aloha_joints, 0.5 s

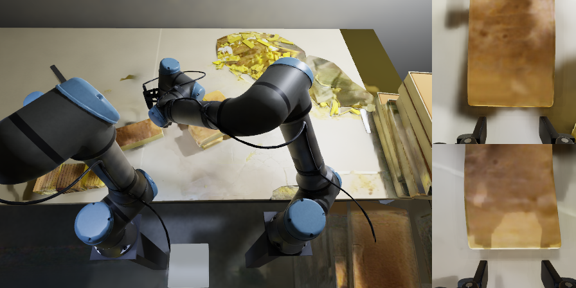R joints -38 -125 -89 -50 102 -59, 495 180 53, -9 24 -97, 94 35 0, 58. L joints -41 -91 -133 -51 78 118, 383 468 55, 9 -23 -97, -93 -36 0, 58. Camera -187 -28 988, 51 -3 -86, -2 -100 2
[-0.722, -1.595, -2.316, -0.896, 1.362, 2.060, 0.66, -0.666, -2.180, -1.550, -0.871, 1.777, -1.023, 0.66]

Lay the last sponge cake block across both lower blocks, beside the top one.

[-0.723, -1.630, -2.335, -0.843, 1.361, 2.059, 0.66, -0.665, -2.199, -1.564, -0.838, 1.778, -1.023, 0.67]
